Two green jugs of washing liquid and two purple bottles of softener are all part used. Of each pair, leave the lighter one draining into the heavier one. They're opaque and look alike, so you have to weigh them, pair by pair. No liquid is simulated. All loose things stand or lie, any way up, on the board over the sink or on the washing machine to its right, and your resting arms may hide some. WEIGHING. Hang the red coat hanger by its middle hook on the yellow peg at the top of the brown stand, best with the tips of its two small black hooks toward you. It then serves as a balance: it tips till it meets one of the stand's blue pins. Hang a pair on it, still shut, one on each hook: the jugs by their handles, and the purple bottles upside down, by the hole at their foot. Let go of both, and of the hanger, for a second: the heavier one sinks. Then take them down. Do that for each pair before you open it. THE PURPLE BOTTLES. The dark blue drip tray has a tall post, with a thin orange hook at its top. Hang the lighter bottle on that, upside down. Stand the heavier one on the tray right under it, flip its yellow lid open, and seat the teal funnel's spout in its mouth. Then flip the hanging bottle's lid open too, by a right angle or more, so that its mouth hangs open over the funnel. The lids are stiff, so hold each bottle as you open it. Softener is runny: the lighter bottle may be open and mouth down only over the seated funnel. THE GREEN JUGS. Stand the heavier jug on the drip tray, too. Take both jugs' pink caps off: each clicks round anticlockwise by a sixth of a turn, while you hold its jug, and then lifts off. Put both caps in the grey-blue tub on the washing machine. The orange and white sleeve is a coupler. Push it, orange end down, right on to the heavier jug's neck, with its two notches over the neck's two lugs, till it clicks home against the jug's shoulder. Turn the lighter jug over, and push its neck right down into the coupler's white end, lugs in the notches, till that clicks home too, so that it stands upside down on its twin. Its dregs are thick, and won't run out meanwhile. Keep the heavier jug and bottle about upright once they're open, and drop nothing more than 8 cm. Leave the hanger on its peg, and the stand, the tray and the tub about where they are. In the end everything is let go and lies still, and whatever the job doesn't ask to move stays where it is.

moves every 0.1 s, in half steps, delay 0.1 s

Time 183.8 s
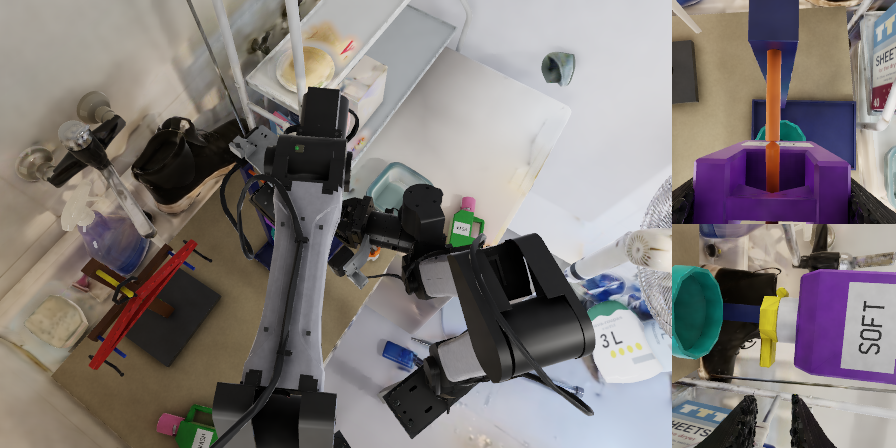C567 R495673322407517532483402505019 L481652319460587531563502577056

L503476499501500498490
L503476499
L501478498
L497484496
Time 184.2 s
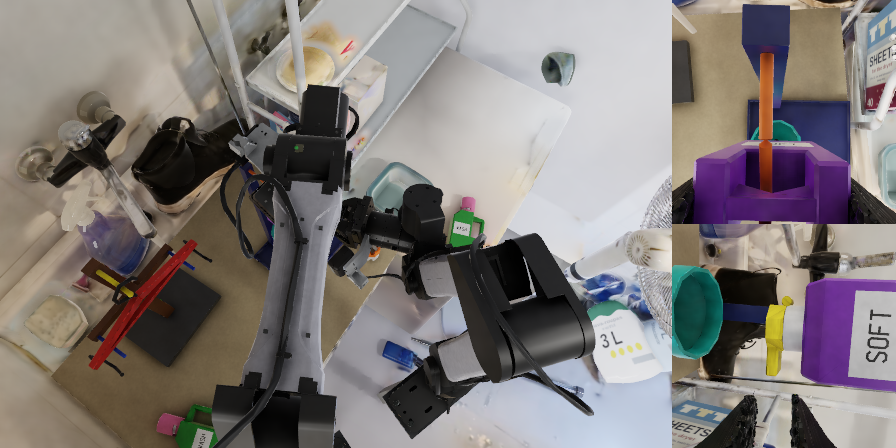C567 R495673322407517532483402505019 L482651320462587532564499577056

L497486496
L496486495
L496486495
L496490495
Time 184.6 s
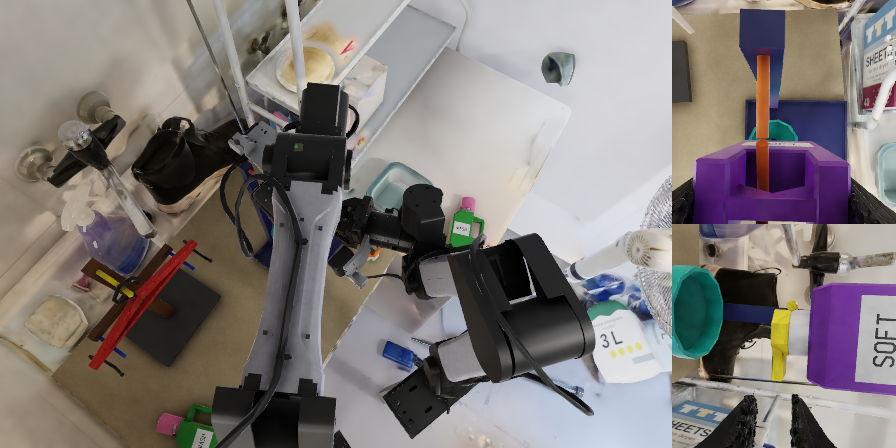C567 R495673322407517532483402505019 L482649320462586533564498577056

L496498495
L496502495
L496504498
L497504501
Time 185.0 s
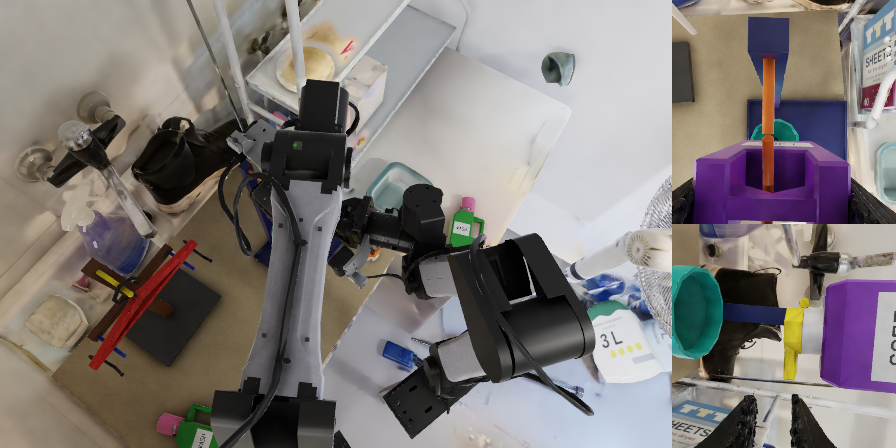C567 R495673322407517532483402505019 L482649319462587532564499577056

L496504503
L496504503
L498504504
L498502504
L499502502
L499502502
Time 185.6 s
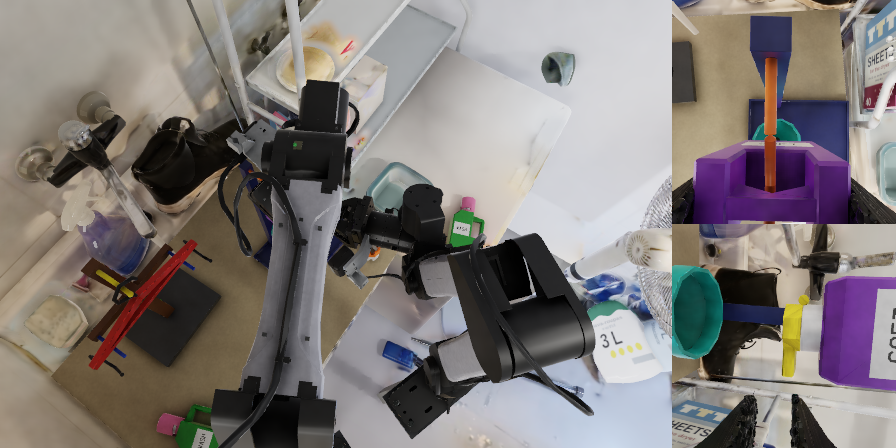C567 R495673322407517532483402505019 L482649319462587532563500577056

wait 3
L498506499499500502490
L496510500500500504490
L496510498
L496510498
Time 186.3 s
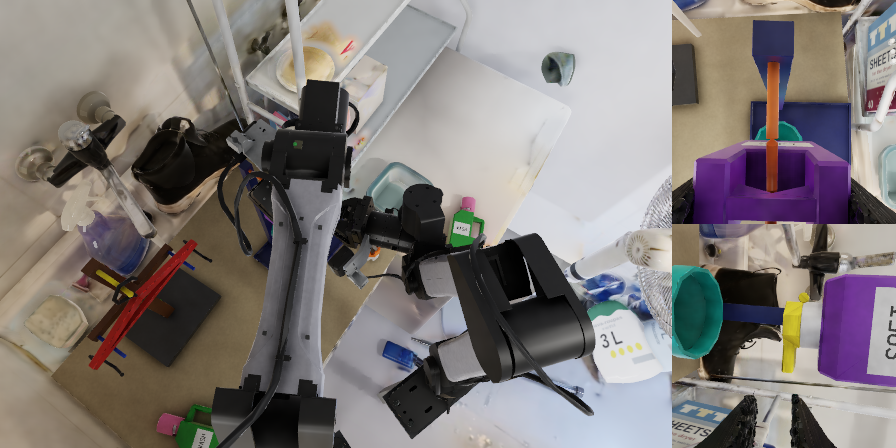C567 R495673322407517532483402505019 L481649319460586531563501578056

L499512497
L501512498
L501512498
L501512498
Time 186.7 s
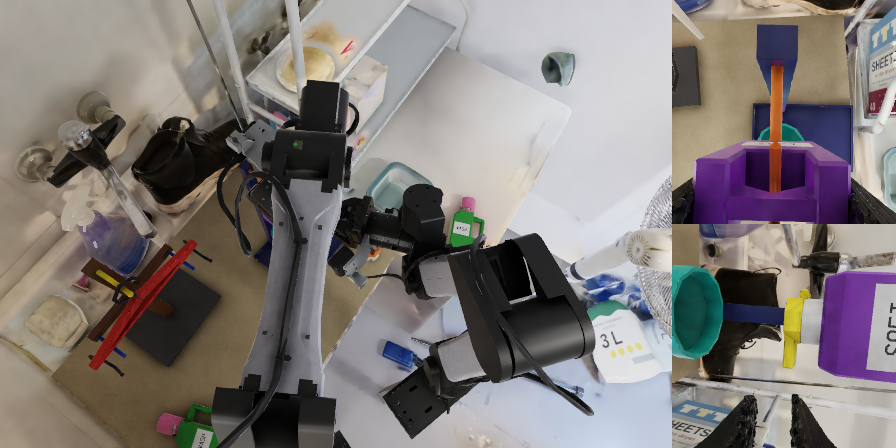C567 R495673322407517532483402505019 L481649319459586531563502578056

L502508501
hold
L502496505
L501496503
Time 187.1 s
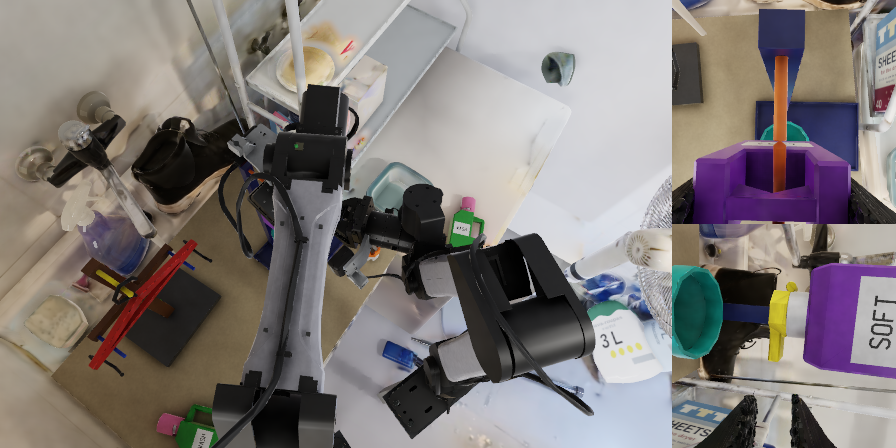C567 R495673322407517532483402505019 L481651319459586530563503578056

L502496501
L501494498
L501494498
L501494498
L501494498
L501494498
L501494498
L501494498
L499494497
L499494497
L499496497
L501496498
L501496498
L501496498
L499496497
hold
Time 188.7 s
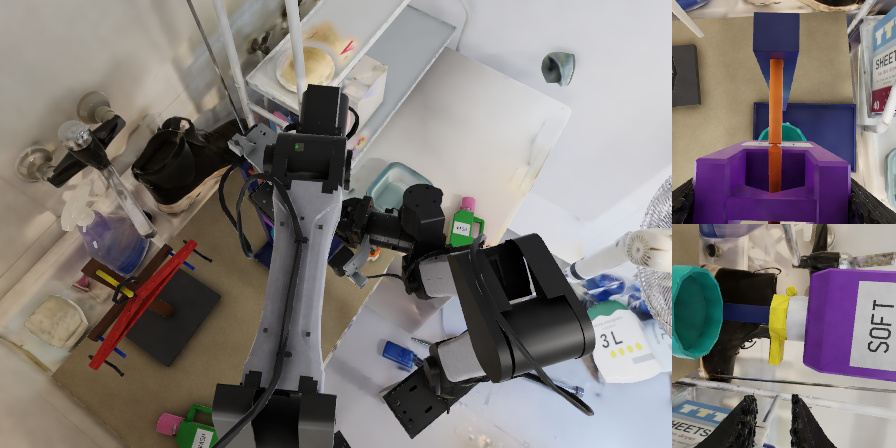C567 R495673322407517532483402505019 L481651319459586531563502577056

hold
hold
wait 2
R491500509502502501500
R483498518504506502500
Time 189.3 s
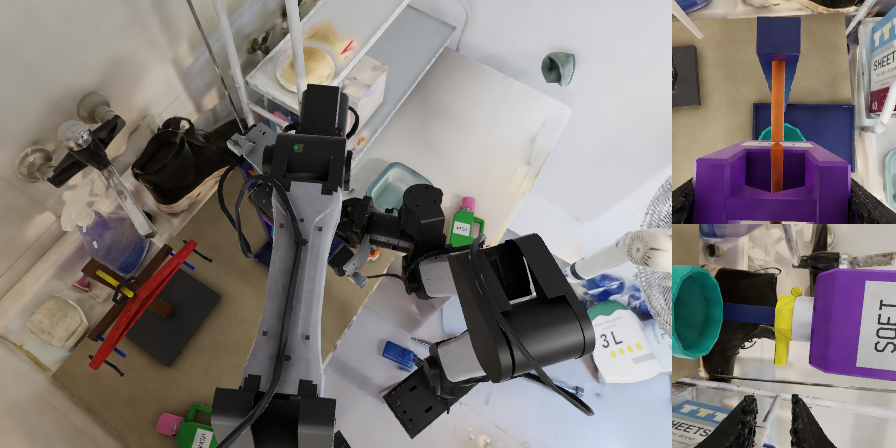C567 R495673322407517532483402505019 L481650319459586531563502578056

R472502517
R466510511499500502500
R478512506
R487508507
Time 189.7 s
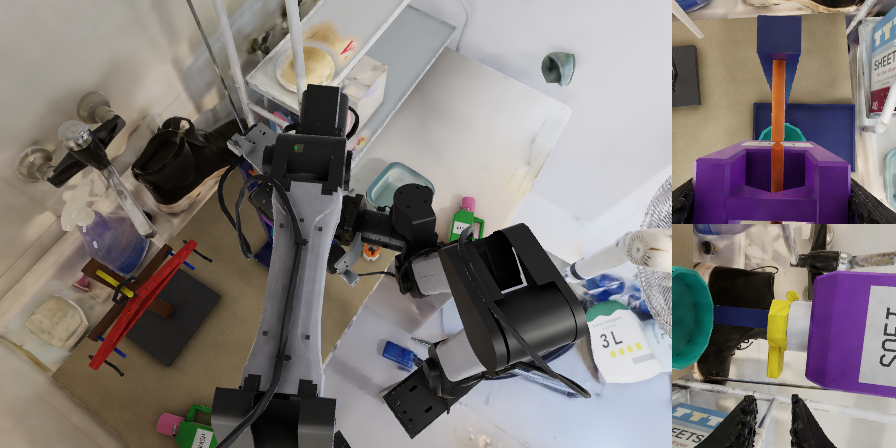C567 R491674323407517532484401504019 L481650319459586531563502577056

R495504509500504500500
R497502510502506501500
R486506513
R474508513
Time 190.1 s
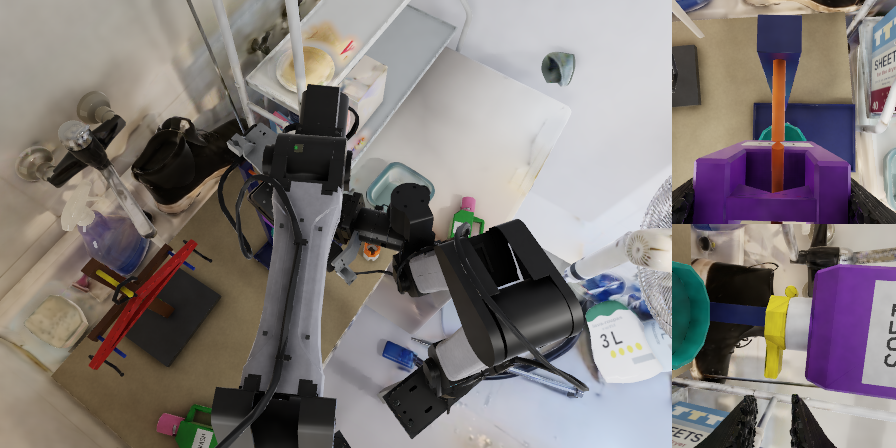C567 R491673324408516535484401503019 L481650319459586531563502577056

R465512510497498501500
R461514508
R473508508494500503500
R484502505489502508500
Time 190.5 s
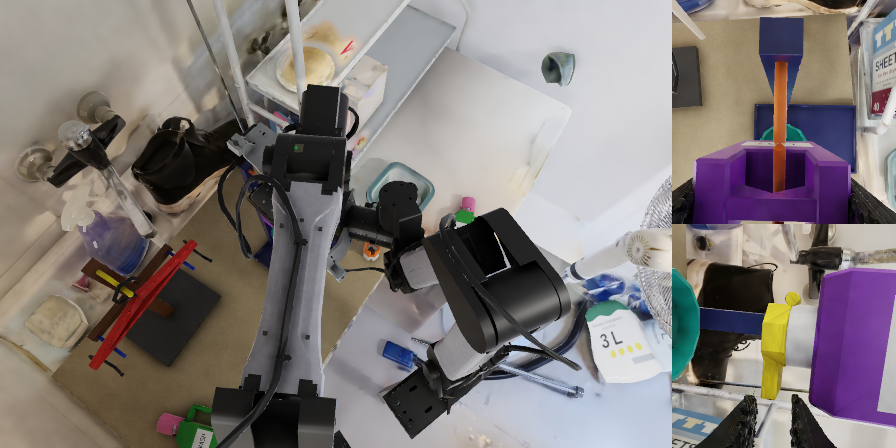C567 R486675326408517534484401504019 L480650319458586531563502578056

R490502501477504513500 L504502502
R491508500468504517500 L504502502
R489514499460506519500 L504502500
R489518494453508520500 L504502502
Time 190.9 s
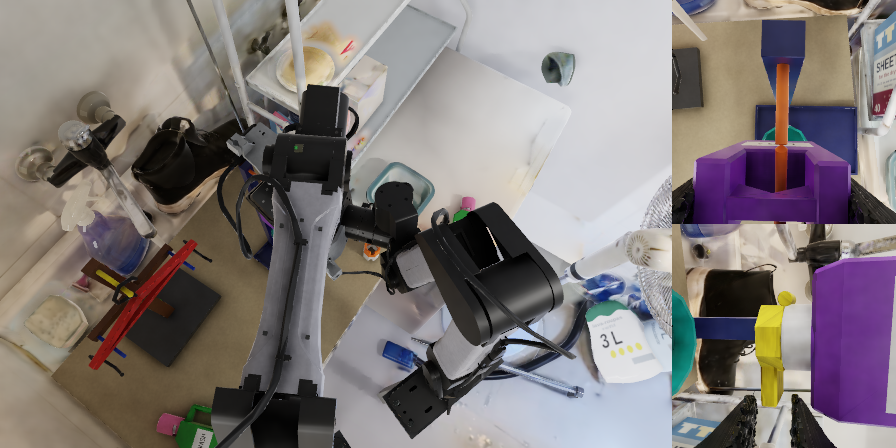C567 R485675326407516534490402518019 L480650319459586531563502578056

R490520490451508519500
R488522484448508519500
R487526477446508518500
R489528471444508519500
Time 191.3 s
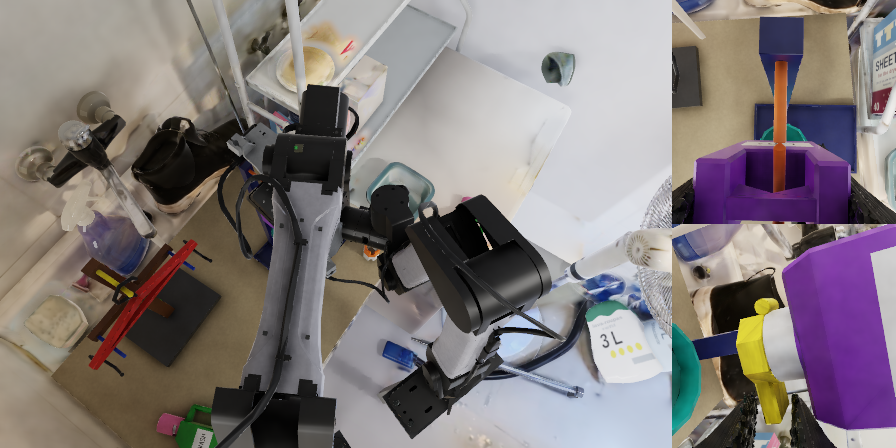C567 R484676326408515535499407537019 L480650319459586531563502578056

R489524466444506519500
R487524465442506518500
R485524464442504518500 L502500505
R487524465442504518500 L503498506
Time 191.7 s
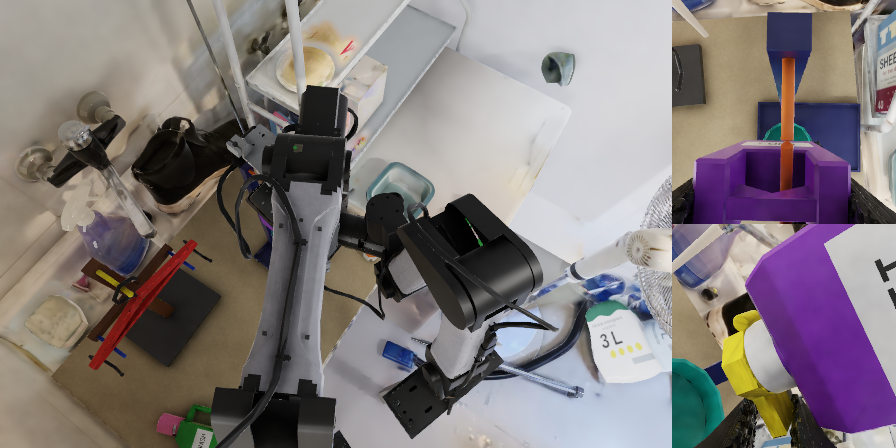C567 R482677324408515537510419558019 L480650318459586530563504578056

R487526465442504518500 L502498508
R488526464442504518500 L504498509
R486528463442502518500 L504498509
R484524459441502520500 L504498509
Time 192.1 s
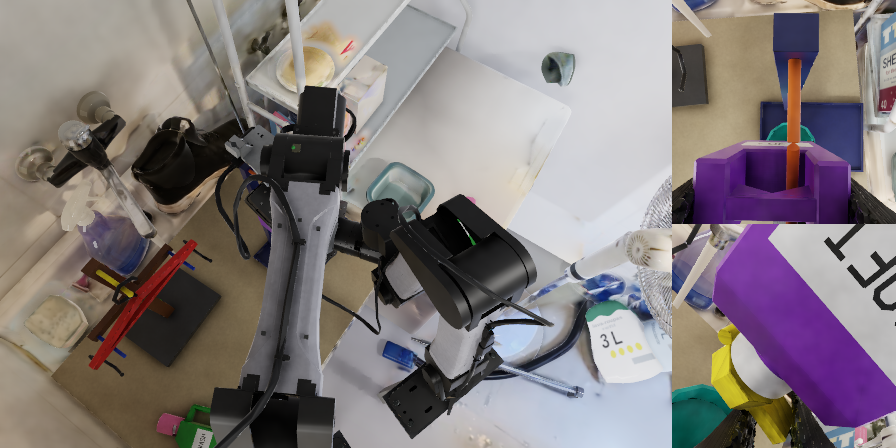C567 R481679323409516539521437575019 L480651318459586529563504577056

R480518457443500521500 L504498509
R479512454445500522500 L504498509
R478506453446498523500 L504498509
R475500454448498524500 L504498509
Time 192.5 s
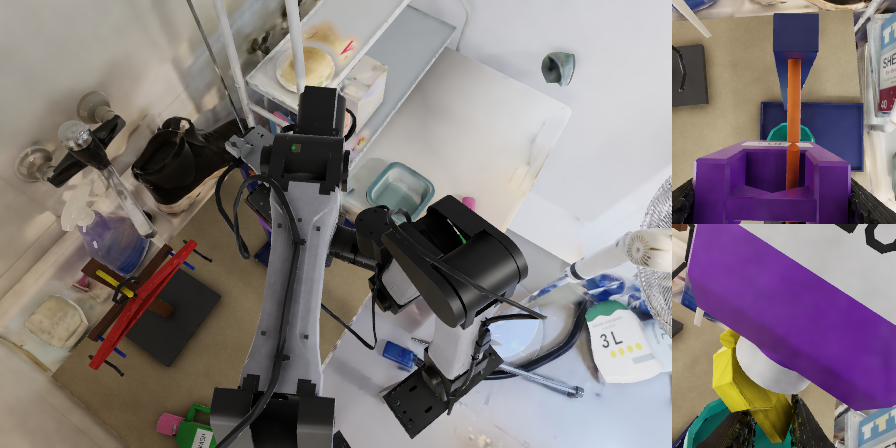C567 R480682321411520540531462587019 L480651318459586529563504577056

R473496453449496527500 L502498508
R473492453449496527500 L504498509
R473488453449496527500 L505500507
R474484456452498526500 L503500506
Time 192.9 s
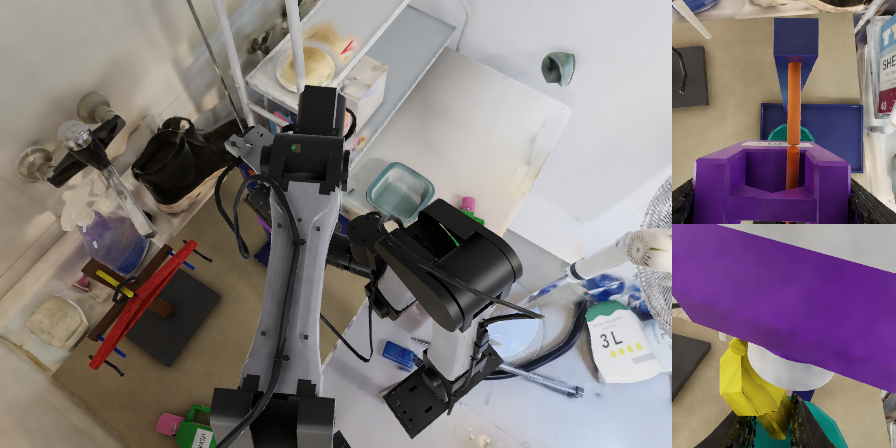C567 R477683317410522539538493592019 L479650318458586530563504578056

R478482458452500526500 L503500504
R482478463451502523500
R484468466460500523500
R484458466470498522500
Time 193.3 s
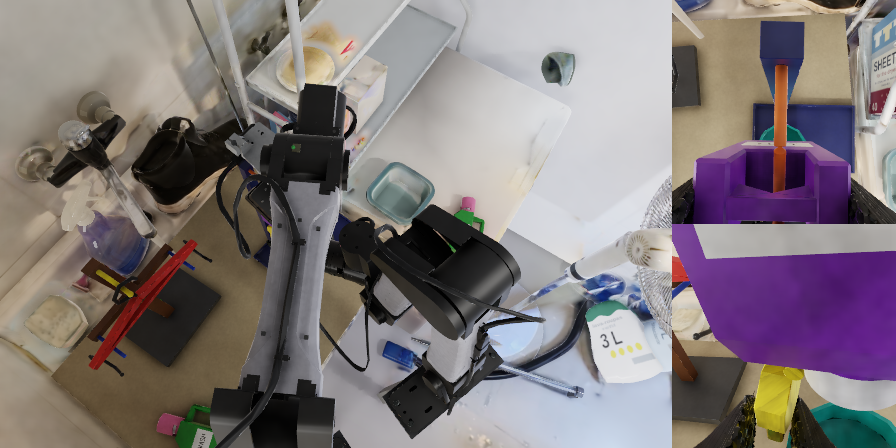C567 R474683314410523536540516590019 L480650319460586531563501578056

R487464470483494518500 L497502496
R489472474493492512500 L497502494
R507480474498494508500 L497504494
R520478472502492505500 L497504494
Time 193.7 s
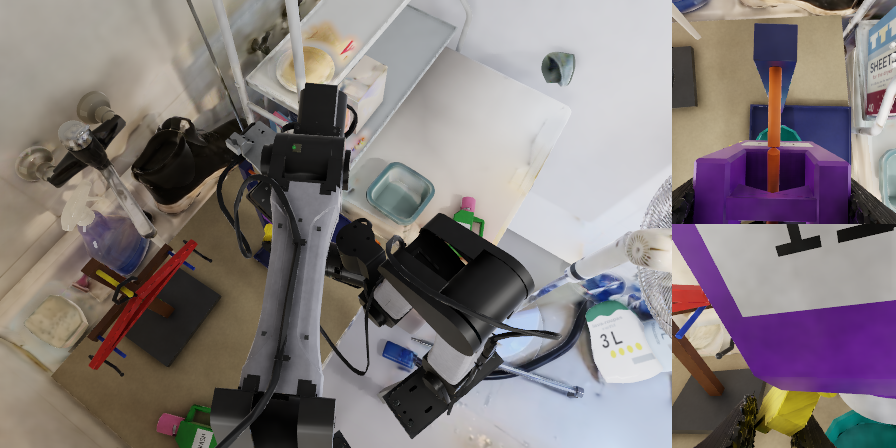C567 R473680312409521535540530587019 L480650320460586532563500578056

R523478471504492505500 L497504494
R521478475506492506500 L494502494
R518482476506492506500 L496502495
R518484476506492506500 L496502495
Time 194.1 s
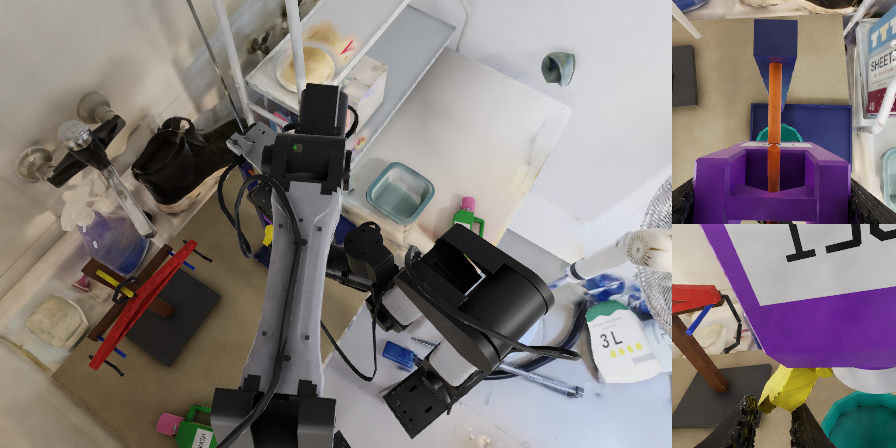C567 R477678310409521535540530586019 L481650319460586532563501578056

R519484478506492506500 L496502495
R518484480506492506500 L496502495
R520486481507492504500 L496502495
R515488481505494503500 L496502495
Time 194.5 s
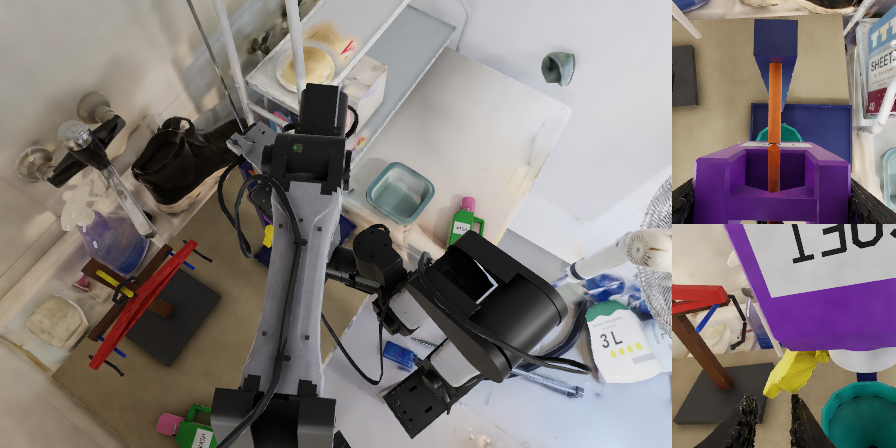C567 R479677309408520535540530587019 L481650319460586532563501578056

R510492482505494503500 L496502495
R506500485504494500500 L496502495
R506506485503494499500 L496502495
R506504485503494499500 L496502495
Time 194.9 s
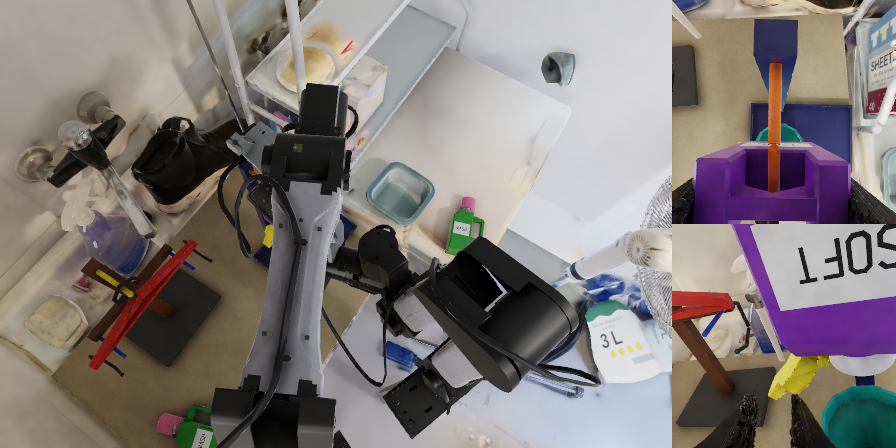C567 R480675308408518535539530587019 L481650319460586532563501578056

R505504487503494499500 L496502495
R503500490504494500500 L497502496
R501496494504496500500 L497502496
R500496496 L497502496
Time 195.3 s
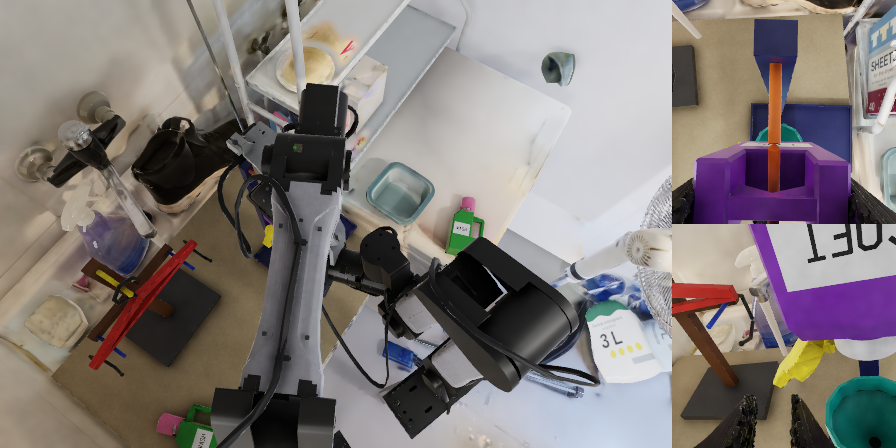C567 R481676307408519533538530588019 L481650319460586532563501578056

L497502496
hold
hold
hold
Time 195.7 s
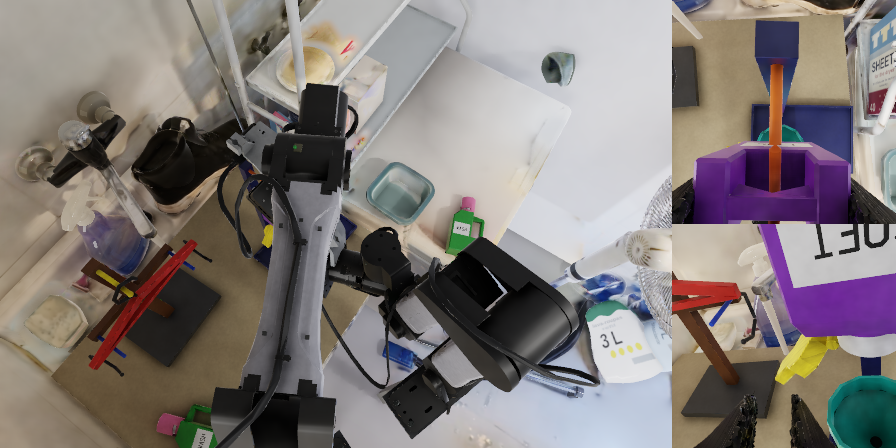C567 R481676306407519533537529588019 L480650319459586532563501578056

hold
hold
hold
hold
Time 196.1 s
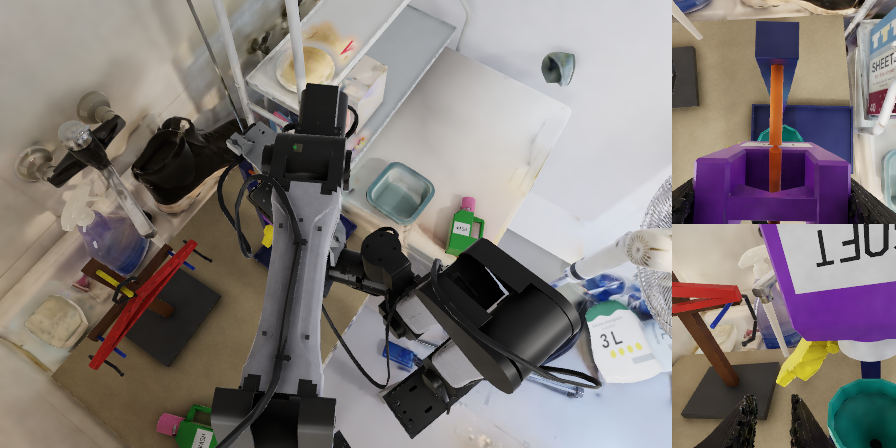C567 R481676306407518533537529589019 L480650319459586532563501578056

hold
L502504501
L502508501
L503512499
L502516496496500500490
L502516496
L501512498
L501510498
L502508496
